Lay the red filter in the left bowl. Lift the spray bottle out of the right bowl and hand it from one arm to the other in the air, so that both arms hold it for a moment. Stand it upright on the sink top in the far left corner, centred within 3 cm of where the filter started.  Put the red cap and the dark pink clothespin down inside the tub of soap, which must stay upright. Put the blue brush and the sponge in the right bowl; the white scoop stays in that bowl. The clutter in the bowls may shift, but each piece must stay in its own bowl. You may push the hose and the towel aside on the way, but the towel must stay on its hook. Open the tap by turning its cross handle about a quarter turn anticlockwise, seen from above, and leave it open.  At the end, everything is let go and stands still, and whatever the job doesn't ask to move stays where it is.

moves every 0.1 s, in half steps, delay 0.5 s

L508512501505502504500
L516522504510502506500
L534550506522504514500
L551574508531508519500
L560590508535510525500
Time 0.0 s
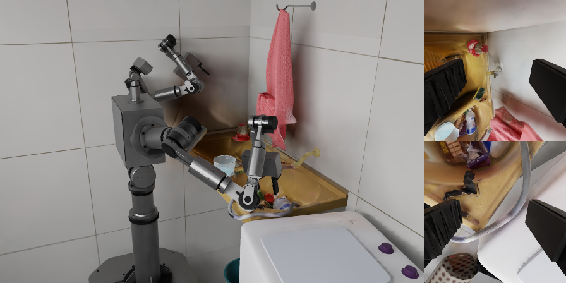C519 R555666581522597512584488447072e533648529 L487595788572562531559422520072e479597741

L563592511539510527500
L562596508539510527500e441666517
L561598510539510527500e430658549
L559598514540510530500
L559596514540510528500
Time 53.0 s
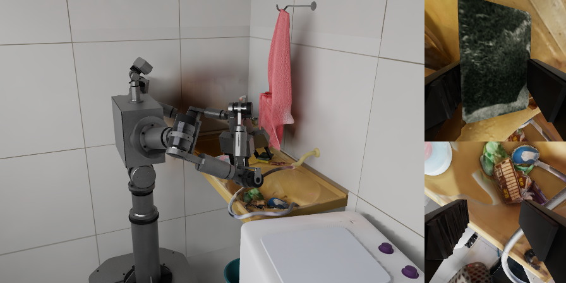C519 R532667637515597521588497453056e530656589 L571691723545588515584464458060e472632742

L473482502497500492490
L458466491497512486490
L445456481499524482490
L466460462507538483490
L487468449514546488490
L496478446517548490490
L504488448518548488490
L509492447517548490490
L510496450517548490490e504488512
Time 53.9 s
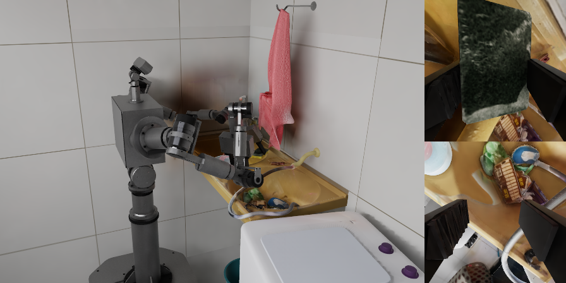C519 R532667637515597521588497453056e530656589 L562683718556582508573456448060e468641755

L511496448517548490490
L510496450517548490490
L511496448518548488490
L513496449518548488490
L511506453520548489490
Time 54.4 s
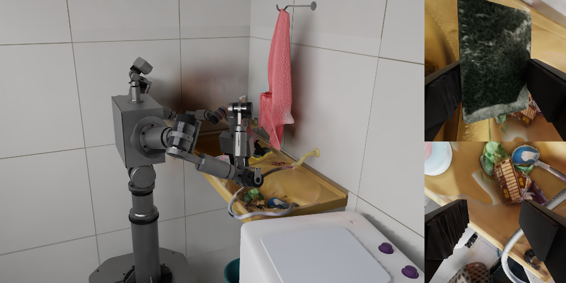C519 R532667637515597521588497453056e530656589 L563678704565576491535460415060e467642759

L511516459522546490490
L513532464526544489490
L511540468529542488490
L510552476529540488490
L510560482529536488490
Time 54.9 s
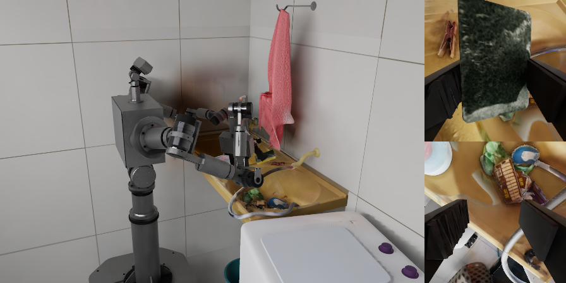C519 R532667637515597521588497453056e530656589 L565677689564572472486475404060e468638760

L510562487528530490490
L508560486525528491490
L504560484520524493490
L501564483518518494490
L497562481510510496490
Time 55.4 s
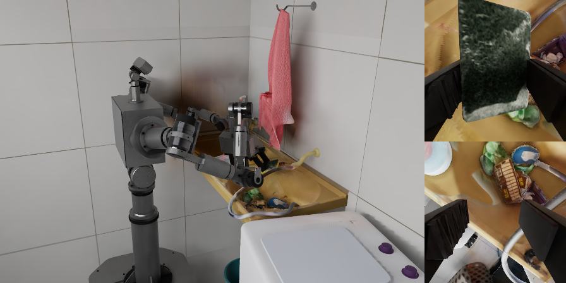C519 R532667637515597521588497453056e530656589 L569690680559573466444506417060e470635753

L494558482504506500490
L493546486
L495534487
L498524490
L496514494
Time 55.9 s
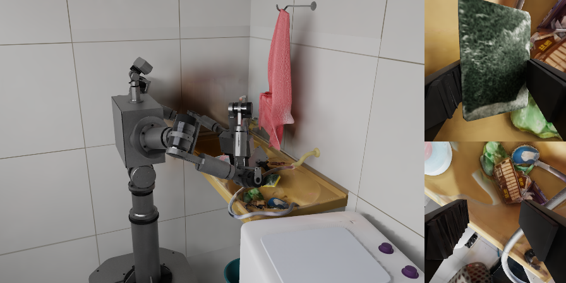C519 R532667637515597521588497453056e530656589 L571704676558575467430524432060e470637743

L499506497
hold
hold
hold
hold
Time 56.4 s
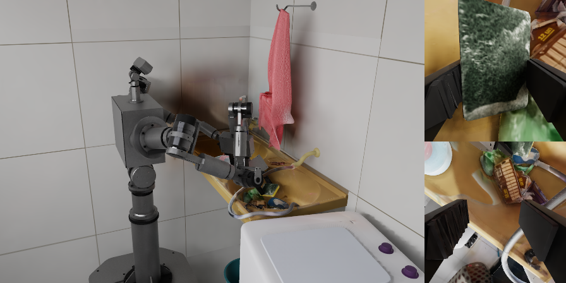C519 R532667637515597521588497453056e530656589 L569714673557575467429525434060e467640735

L500500500500500500514
L500500500500500500512
L500500500500500500506
hold
hold
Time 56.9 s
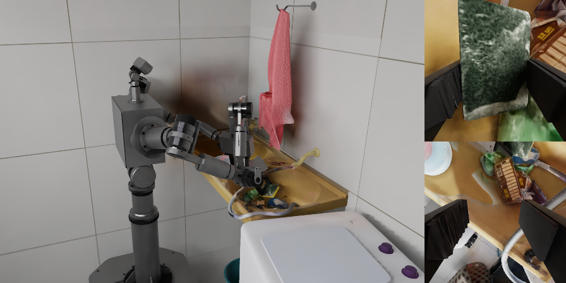C519 R532667637515597521588497453056e530656589 L569715673557575467429525434060e467641734

hold
hold
hold
hold
hold
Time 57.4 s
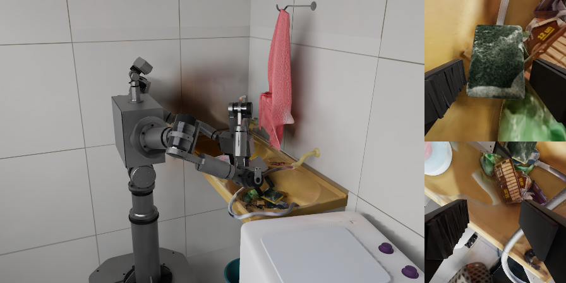C519 R532667637515597521588497453056e530656589 L569715673557575467429525434072e467641734

hold
L500486504
L501470507
L500438520496498500500
L497412533491496501500
L483404545480496500500
L473404560472494504500
L470410568470490505500
L475416576467484506500
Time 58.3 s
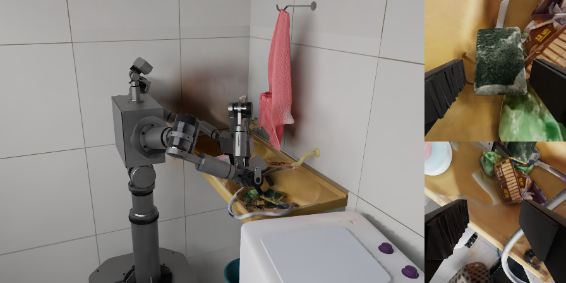C519 R532667637515597521588497453056e530656589 L568711673556576466428524434072e468640740

L497430575472472506500
L522446578480460507500
L546476567491454507500
L565498553497450507500
L560506538500454506500e523500440
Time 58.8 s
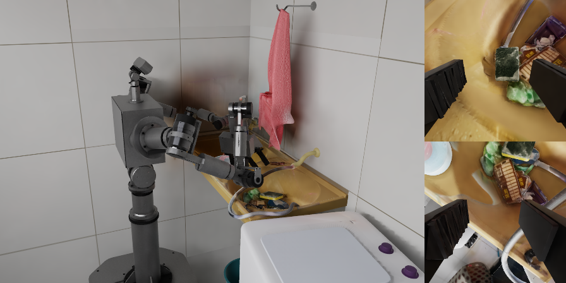C519 R532667637515597521588497453056e530656589 L563685687557569454433506426072e467637767

L553506529502462505500e522496436
L536504517500474504500
L522500509499484502500
L509500504500494500500
hold
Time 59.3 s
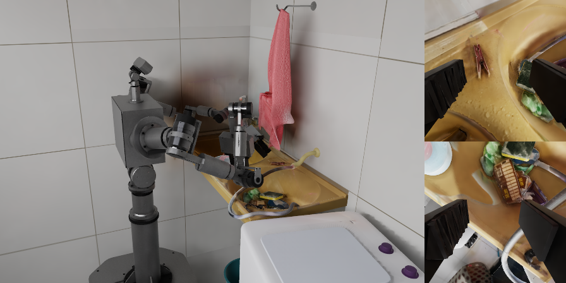C519 R532667637515597521588497453056e530656589 L573677705568567472469492405072e466637771

hold
hold
L510508498499498502462
L518518494499498502462
L525524493497498501487
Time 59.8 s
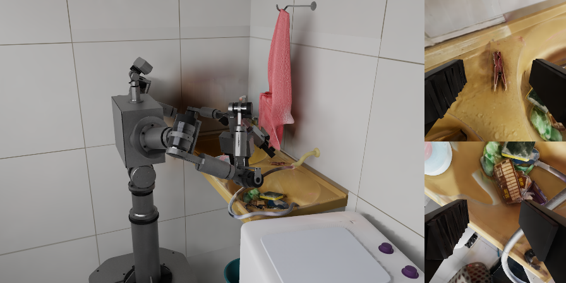C519 R532667637515597521588497453056e530656589 L580678710570569485486492401072e469636762

L530530491497498501500
L528528494497496501500
L524524490
L518520492499498502500
L514516497
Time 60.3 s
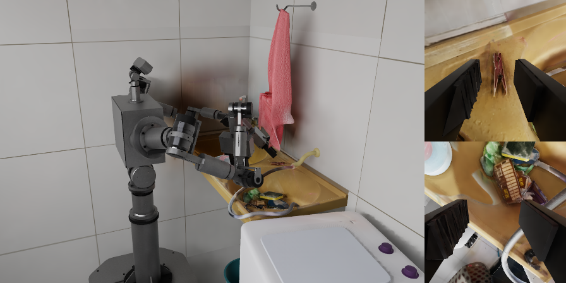C519 R532667637515597521588497453056e530656589 L583681709570570485488491401036e470635759

L510508498
L505504498
hold
hold
hold
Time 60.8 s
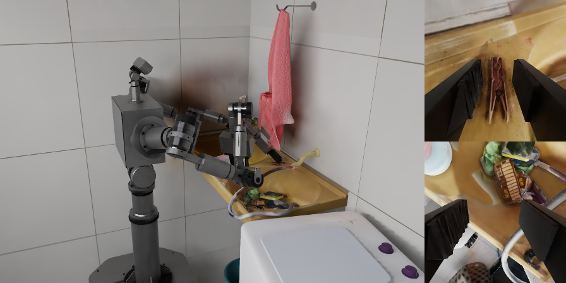C519 R532667637515597521588497453056e530656589 L589687707570570485490489401034e471634749

hold
L500502500
L500504500
L500506500
L500504500
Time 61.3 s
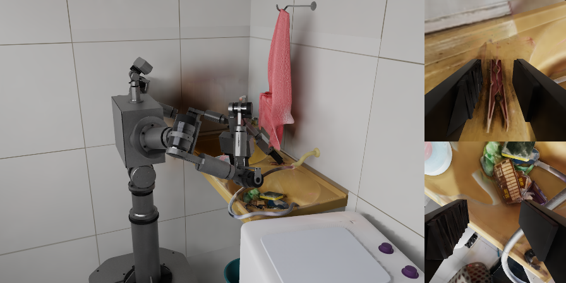C519 R532667637515597521588497453056e530656589 L590688707570570485490489401034e472633746

L498504499
L500504500
hold
hold
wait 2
L500502500498500499466
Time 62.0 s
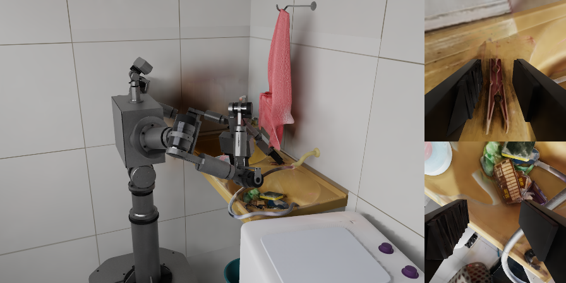C519 R532667637515597521588497453056e530656589 L590689707570570485490489401034e472634746

L500500500498500499466
L500500500500500500484
L500500500500500500484
L500500500500500500484
hold
hold
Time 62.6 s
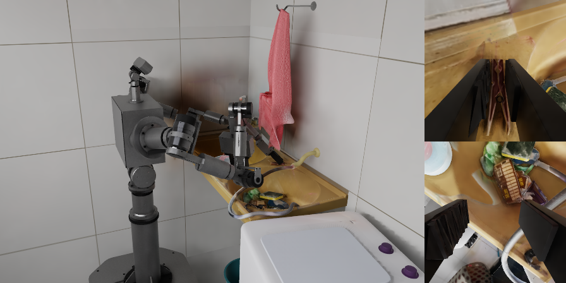C519 R532667637515597521588497453056e530656589 L590689706570570485490489401016e471634746

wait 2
L485494494
L470488488
L442472474
L415458465499502502490
L402448464500506504490
L399442462502508505490
L401438463501510507490
L402434464502512510490
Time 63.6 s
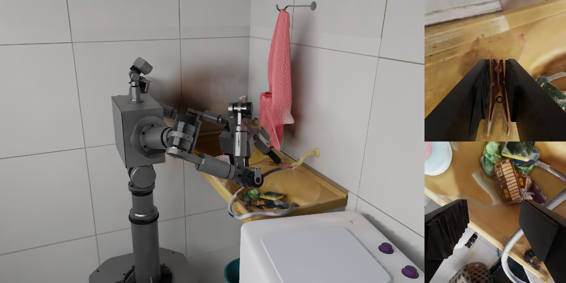C519 R532667637515597521588497453056e530656589 L585687703570570484490488401016e470636751

L401430463502514510490
L400428459501514509490e507492488
L397448455501512507490e504502474
L392466447501510507490
L403490447502506505490
